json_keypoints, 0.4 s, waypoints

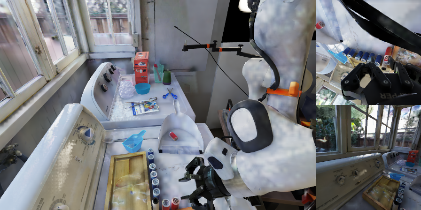R 344 412 91, 56 -19 -81, -19 92 -35, 43. Camera 385 679 558, 12 -83 -54, -99 -15 0
{"arm": {"points": [277.1, 434.8, 187.6, 350.4, 382.9, 102.0, 338.1, 440.8, 79.7]}}

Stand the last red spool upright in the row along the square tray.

{"arm": {"points": [270.4, 395.4, 194.0, 349.9, 336.6, 119.0, 322.5, 380.8, 82.3]}}
